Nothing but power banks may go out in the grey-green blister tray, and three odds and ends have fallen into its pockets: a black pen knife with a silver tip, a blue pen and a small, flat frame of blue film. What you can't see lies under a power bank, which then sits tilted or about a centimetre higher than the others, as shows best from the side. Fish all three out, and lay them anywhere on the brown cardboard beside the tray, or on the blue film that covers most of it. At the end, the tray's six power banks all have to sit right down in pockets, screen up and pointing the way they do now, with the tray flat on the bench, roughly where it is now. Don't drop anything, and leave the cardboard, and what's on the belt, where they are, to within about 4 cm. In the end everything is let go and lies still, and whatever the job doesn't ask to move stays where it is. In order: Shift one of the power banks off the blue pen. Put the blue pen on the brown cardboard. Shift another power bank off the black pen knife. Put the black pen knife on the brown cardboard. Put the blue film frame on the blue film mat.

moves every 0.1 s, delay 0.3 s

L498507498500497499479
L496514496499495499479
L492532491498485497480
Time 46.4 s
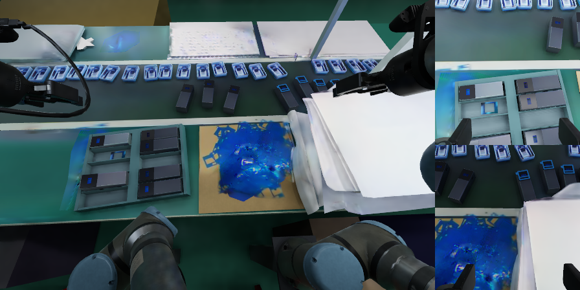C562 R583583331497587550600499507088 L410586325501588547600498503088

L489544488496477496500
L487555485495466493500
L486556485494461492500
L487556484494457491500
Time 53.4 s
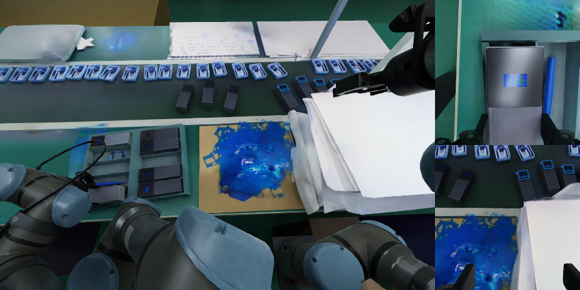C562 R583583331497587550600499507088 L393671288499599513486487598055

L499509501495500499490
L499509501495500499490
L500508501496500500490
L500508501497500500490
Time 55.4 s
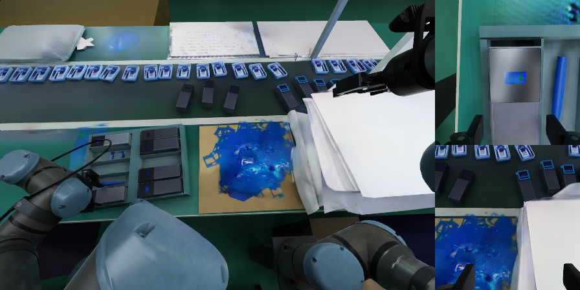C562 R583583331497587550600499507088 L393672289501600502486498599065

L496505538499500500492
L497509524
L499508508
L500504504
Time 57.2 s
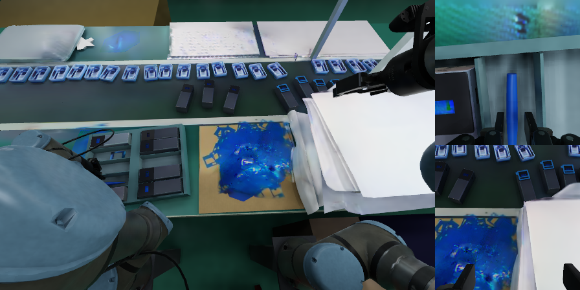C562 R583583331497587550600499507088 L386683304500600500492500600024

L501503499
L500500499500499500476
L500500499500500500476
L501500499500500500478
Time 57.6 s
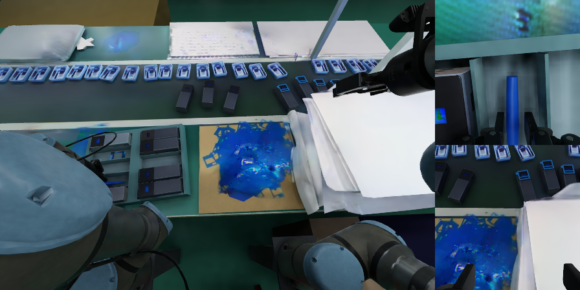C562 R583583331497587550600499507088 L386685304500600500492500600024

L501500499500500500488
L500500499500499500488
L500500500500500500488
hold
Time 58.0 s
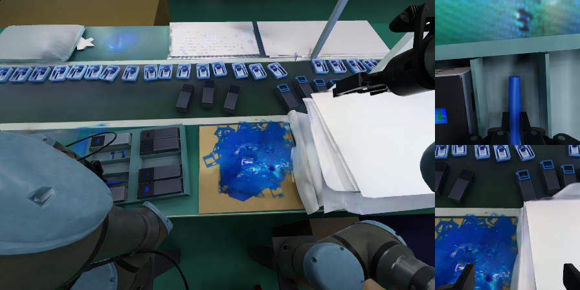C562 R583583331497587550600499507088 L386684304500600500492500600012

L500493500
L500486500
L499474501
L499468501
L504462501
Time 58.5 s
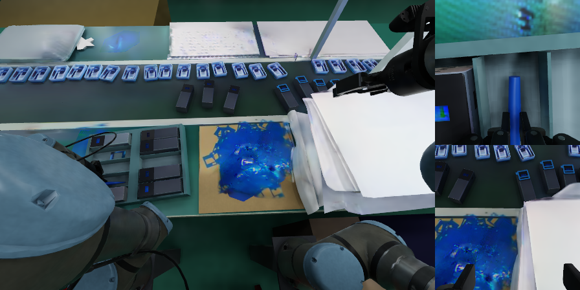C562 R583583331497587550600499507088 L387681303501600500492500600012

L509461501
L531471502
L549481503
L569493504
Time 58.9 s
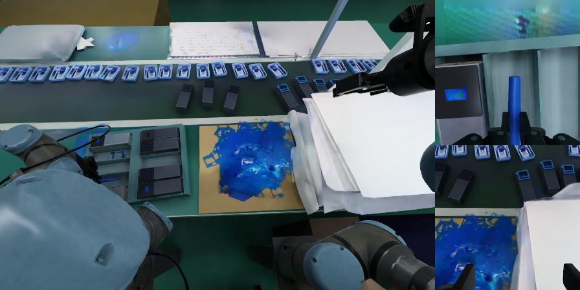C562 R583583331497587550600499507088 L388670303501600500492500600012

L574497503
L577500503
L577500502
L577500503
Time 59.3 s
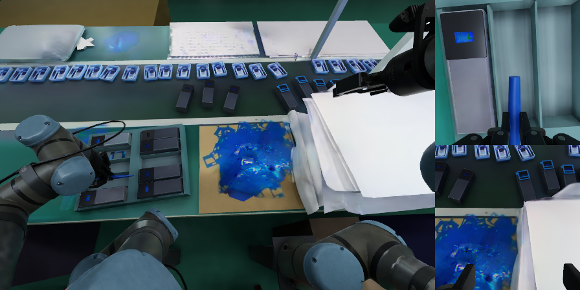C562 R583583331497587550600499507088 L410665305500600500492500600012

L578500502
L577499503
L577499504
L577499505
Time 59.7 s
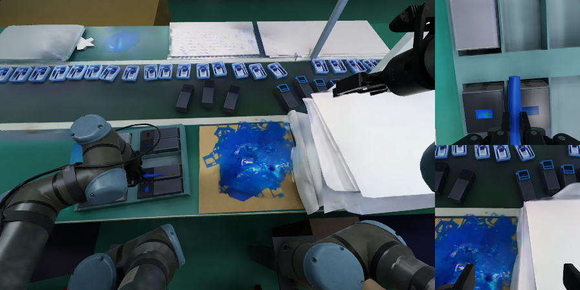C562 R583583331497587550600499507088 L439666305500600499492501600012

L577499504
L577499504
L577499504
L573505504
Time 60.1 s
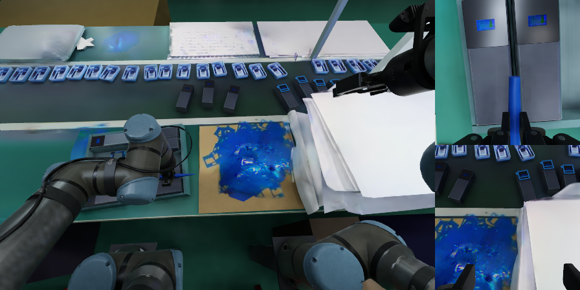C562 R583583331497587550600499507088 L467666306500600500492500600012

L569511503
L549527502
L532539502
L512539501
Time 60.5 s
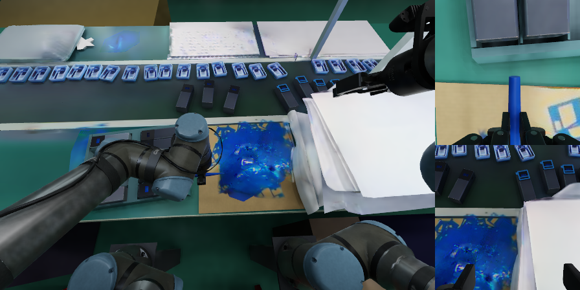C562 R583583331497587550600499507088 L497669307500600500492500600012

L506531500
L501519500
L501514500
L500507500
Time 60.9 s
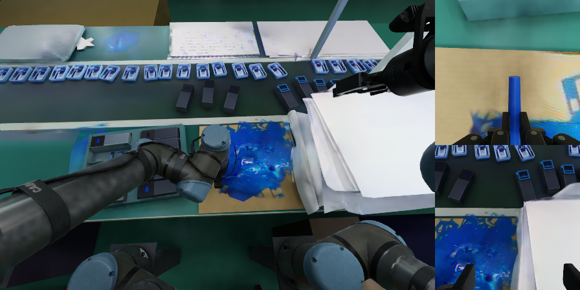C562 R583583331497587550600499507088 L502680308500600500492500600012

L500503500
hold
hold
hold
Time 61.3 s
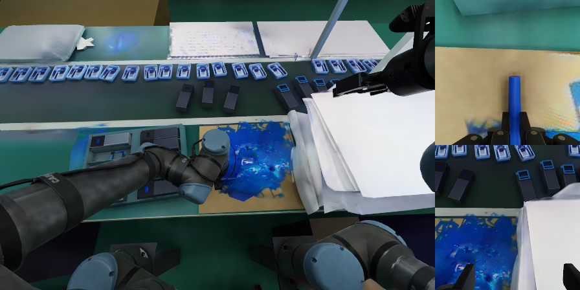C562 R583583331497587550600499507088 L502684308500600500492500600012

L500500500500500500514
L500500500500500500511
L500493500500500500540
L500486500500500500540
L498468502500499500540
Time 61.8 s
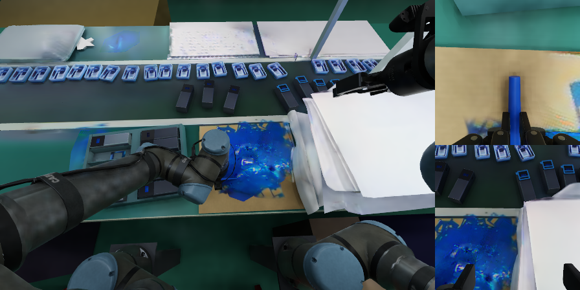C562 R583583331497587550600499507088 L502684307500600500492500600024

L496455504501499500527
L482453513501499500513
L470462519
L451479529500498500500
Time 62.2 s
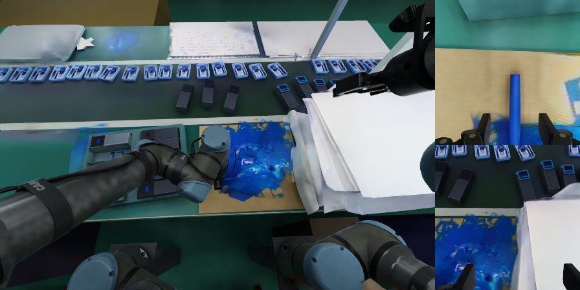C562 R583583331497587550600499507088 L501674307500600499491501600065

L443490534
L435499538500497500500
L436500536
L435500536500497501500
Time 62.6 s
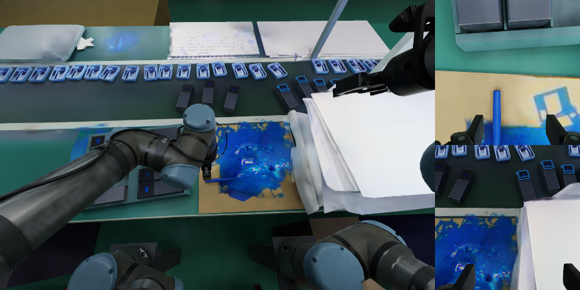C562 R583583331497587550600499507088 L486665317500600500490500599066

L435499537
L436499537500497501500
L437500537
L448503531
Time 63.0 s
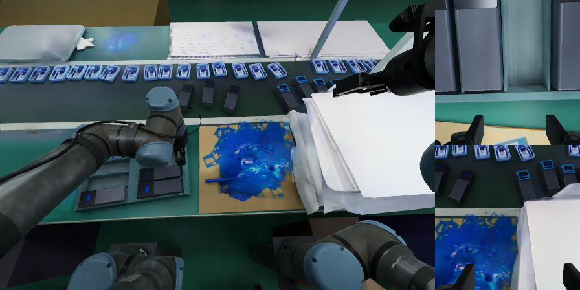C562 R583583331497587550600499507088 L462665330499600500487500599066

L457506525
L477510514
L488513507
L498509501
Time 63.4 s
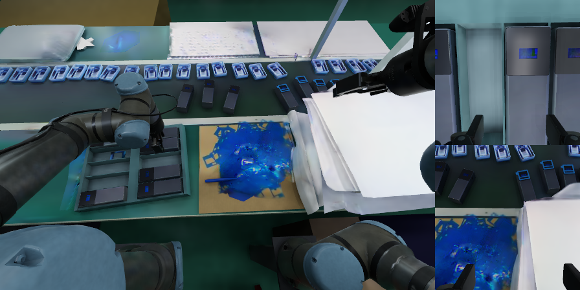C562 R583583331497587550600499507088 L443666341499600500485500599066

L499504500
hold
hold
L499504500500500499500
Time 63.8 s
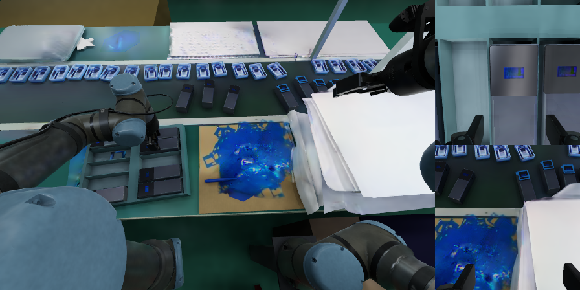C562 R583583331497587550600499507088 L440669343499600500485500599066

L498508500
L498513500
L499515500
L500513500
L500509500
L500504500500500500492
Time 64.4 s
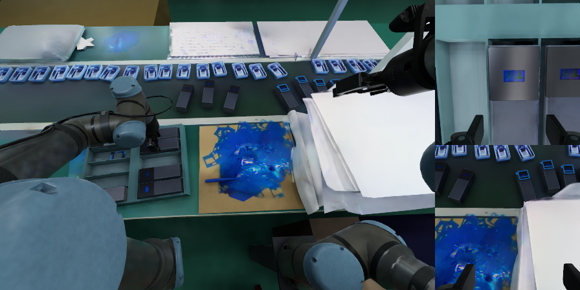C562 R583583331497587550600499507088 L439673343500600500485500599066

L500502500500500500492
L500500500500500500479
L500500500500500500486
L500500500500500500487
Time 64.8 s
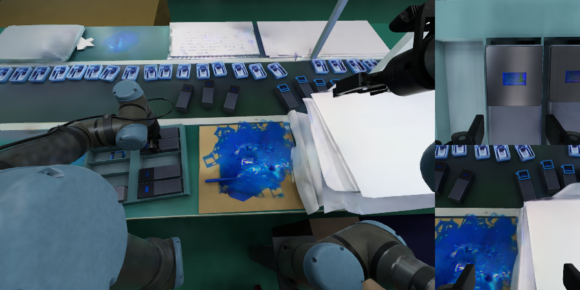C562 R583583331497587550600499507088 L439675343500600500485500599058

L500500500500500500490
L500500500500500500490
L500500500500500500490
L500494500
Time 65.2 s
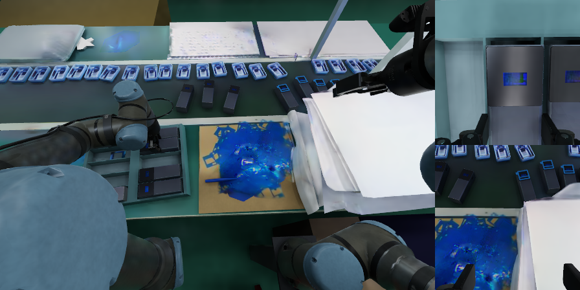C562 R583583331497587550600499507088 L439675343500600500485500599055

L500488501
L500479502
L499474502
L496469501502500500490
L493468499
L476476491503500500490
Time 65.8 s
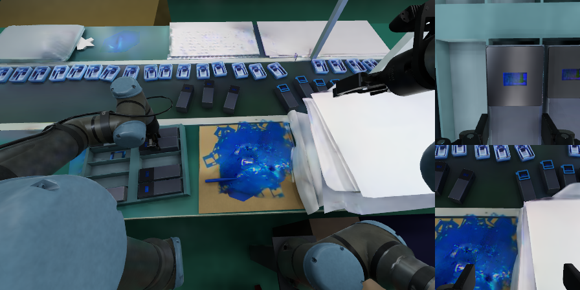C562 R583583331497587550600499507088 L440669343500600499485501599055

L462485484503500500490
L448494477504500501490
L446497476504500501490
L444499474505500501490
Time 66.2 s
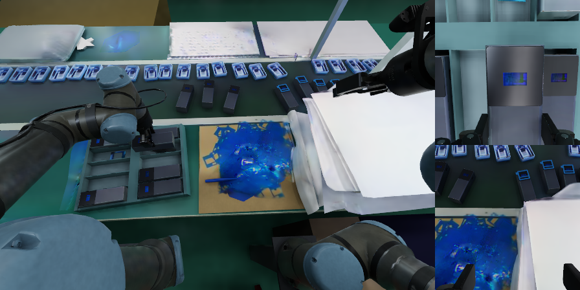C562 R583583331497587550600499507088 L432661340500600502485498599055

L444499474505500501490
L444498474505500501490
L443498474504500501490
L448500476503500500490
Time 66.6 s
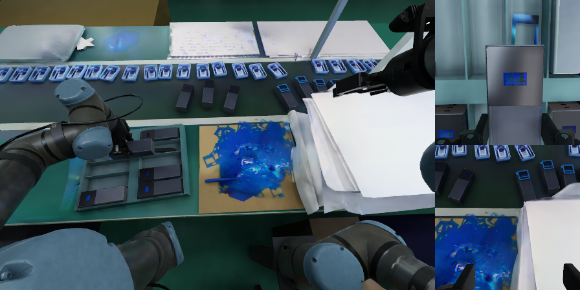C562 R583583331497587550600499507088 L412661330499600507485493599055

L452502478
L470507486
L483510493
L496508499
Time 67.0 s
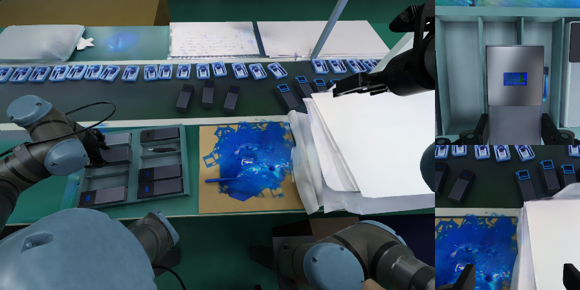C562 R583583331497587550600499507088 L391661320499599511485489598055

L497503500
hold
hold
hold
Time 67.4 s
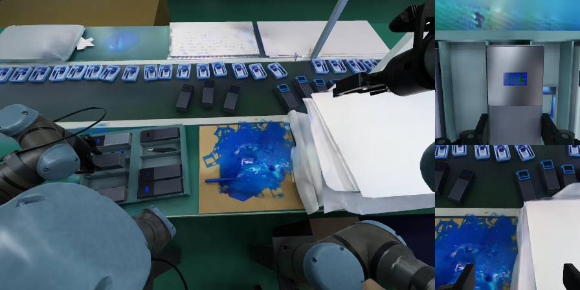C562 R583583331497587550600499507088 L388664319499599511486489598055

hold
L500501499502500501490
L500503499
L501506499
L500507500
L501509499
L500509500
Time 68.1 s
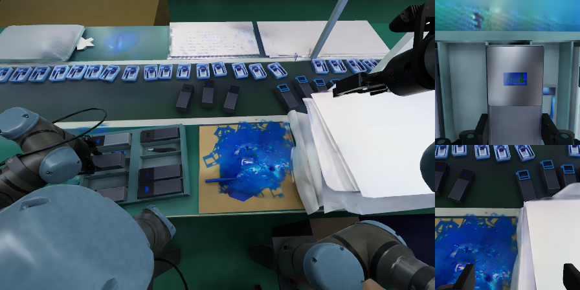C562 R583583331497587550600499507088 L388664319498599513486487598055

L500509500
L500507500
L501505499
L501504498
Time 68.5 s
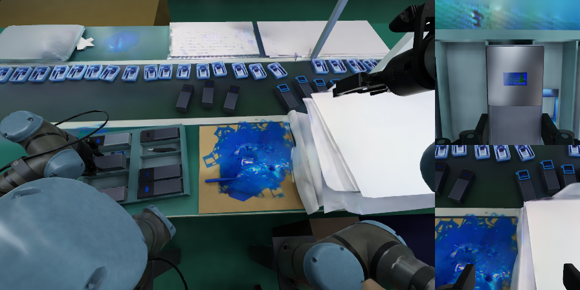C562 R583583331497587550600499507088 L388668319498599513486487598055

L500503498
L500502498
L500502500
L501504500
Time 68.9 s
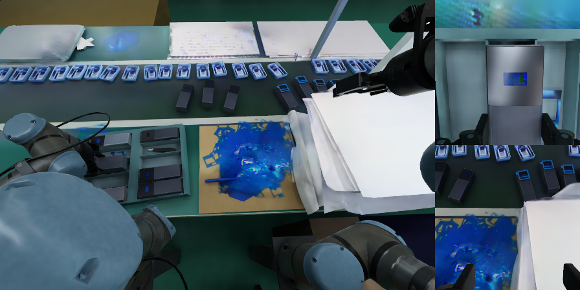C562 R583583331497587550600499507088 L388669319498599513486487598055

L500506501499499499490
L501507502496499499490
L500507503494500499490
L500508502494500499490
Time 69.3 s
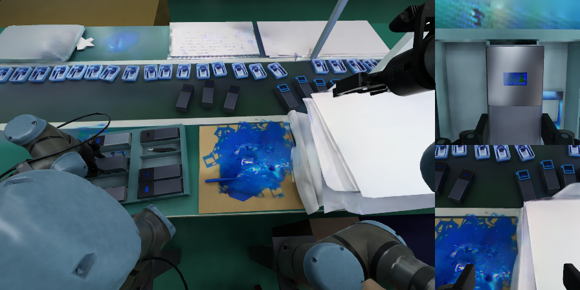C562 R583583331497587550600499507088 L388670318498599513485487598055

L499508502495500499490
L500508502495500499490
L500508501496500500490
L500508501497500500490
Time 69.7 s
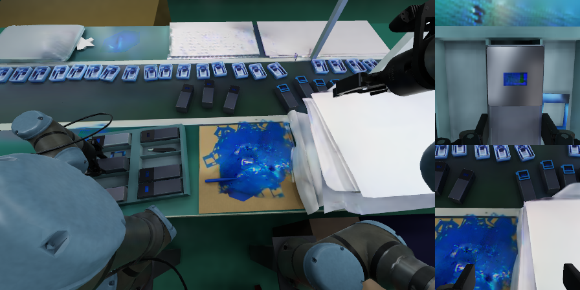C562 R583583331497587550600499507088 L388673319500600506485494599055

L499506501
L500505500
hold
hold
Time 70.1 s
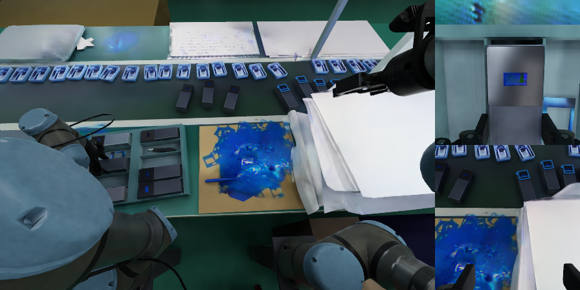C562 R583583331497587550600499507088 L388677319500600502485498599055

hold
hold
L500500500500500500514
L500500500500500500506
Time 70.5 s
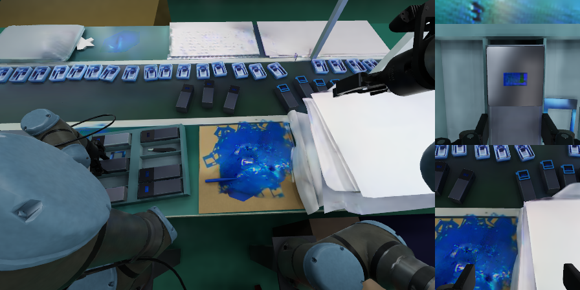C562 R583583331497587550600499507088 L388677320500600502485498599055

L500500500500500500512
hold
L501493500500500500505
L501485500
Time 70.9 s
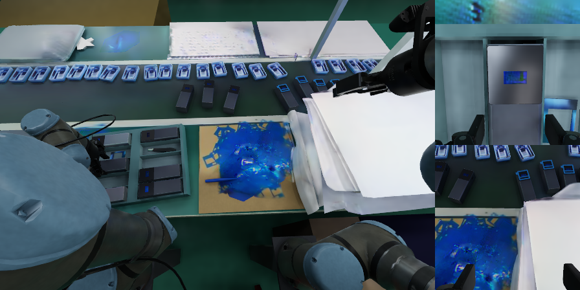C562 R583583331497587550600499507088 L388677320500600502485498599062

L506475503500501500460
L511472506500501500460
L532479516500503500460
L548488523500504500476
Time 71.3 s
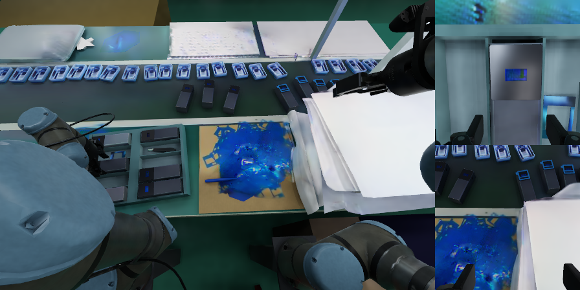C562 R583583331497587550600499507088 L389673320500600501485499599065

L564496530499506500492
L566498531499506500500
L569499532499507500500
L569499532500507500500
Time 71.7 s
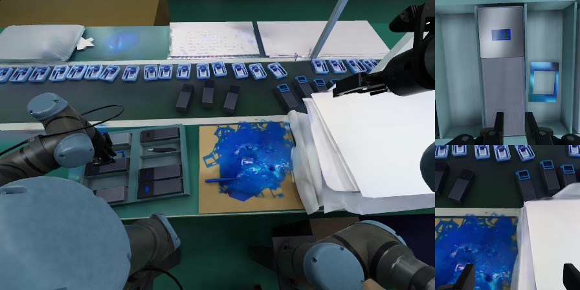C562 R583583331497587550600499507088 L404667327500600501490499599024

L563500529500506500500
L556502526500504500500
L537506517
L523510511
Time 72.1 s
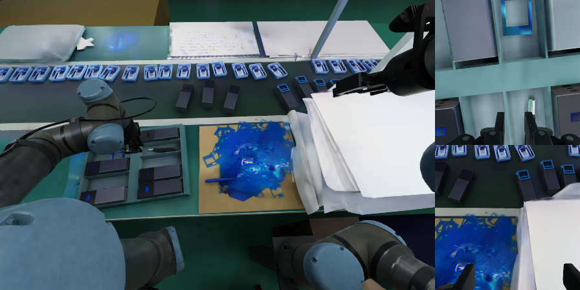C562 R583583331497587550600499507088 L430667338500600500499500600024

L508507504
L504503502
hold
hold
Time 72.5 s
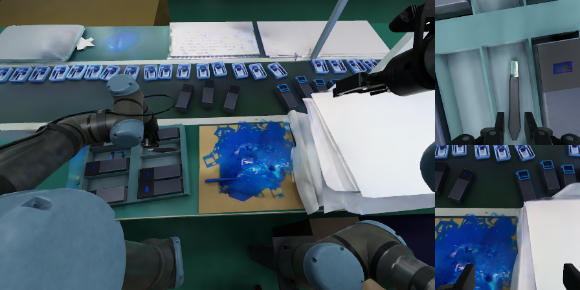C562 R583583331497587550600499507088 L440670343500600500500500600024

L503504501500498500500
L505509501500496500500
L505517501500496500500
L503522500
L501524500
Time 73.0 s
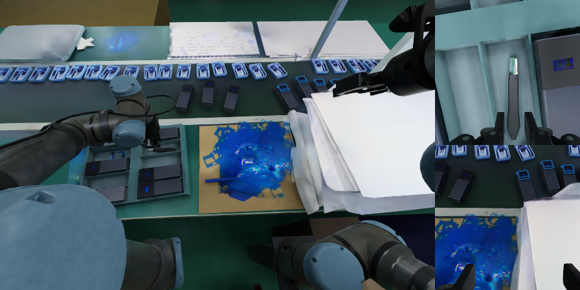C562 R583583331497587550600499507088 L441671343500600500498500600024

L501524499
L501521499
L501518499
L500512499
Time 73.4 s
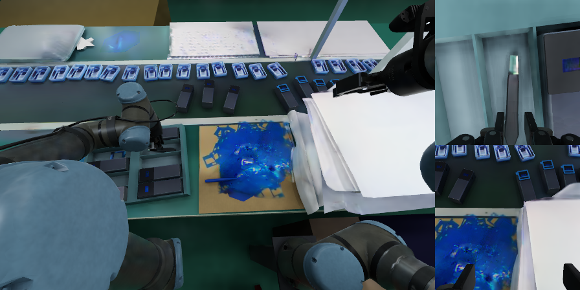C562 R583583331497587550600499507088 L441679343500600500496500600024

L500510499
L500505499
L500503500
L500500499500500500476
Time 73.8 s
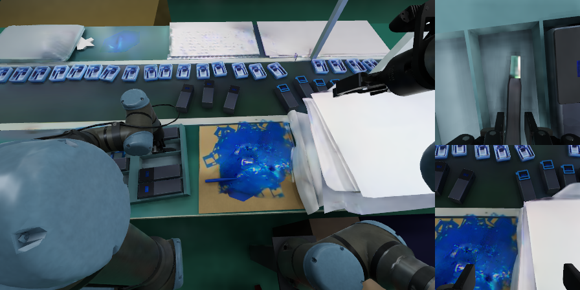C562 R583583331497587550600499507088 L441684343500600500496500600024

L500500500500500500476
L500500500500500500478
L500500500500500500483
L500500500500500500483
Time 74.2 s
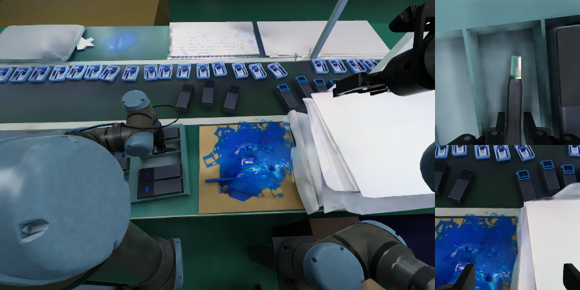C562 R583583331497587550600499507088 L441685343500600500496500600018

L500500500500500500483
L500494500
L500487500
L500476500
L500470501
L503464501
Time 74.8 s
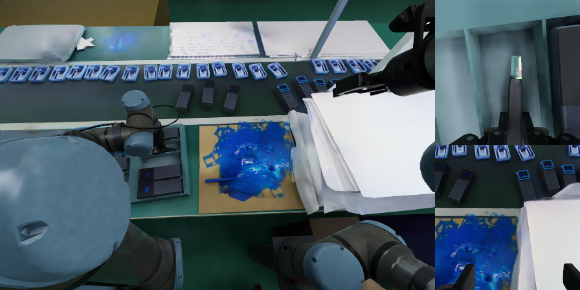C562 R583583331497587550600499507088 L441683343500600500496500600018

L506462501
L525469502
L541478503
L560490503
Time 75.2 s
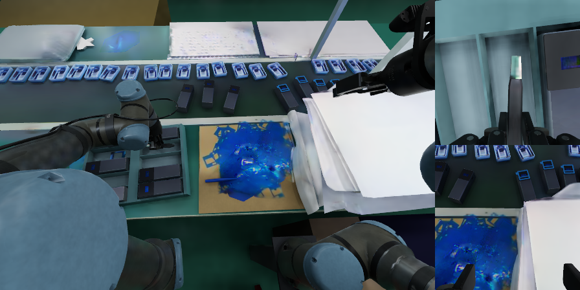C562 R583583331497587550600499507088 L442671343500600500496500600018

L567495503
L573500503
L573500503
L573500503
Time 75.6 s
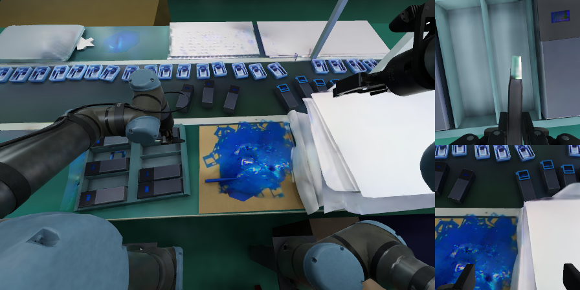C562 R583583331497587550600499507088 L461665344500600500496500600018

L574500503
L567508503
L560517502
L539531502
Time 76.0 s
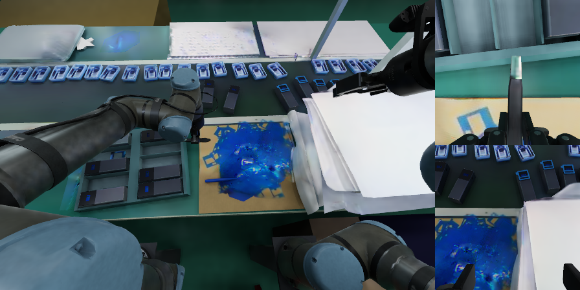C562 R583583331497587550600499507088 L488665345500600500496500600018

L525540501
L508537500
L504528499
L500517499
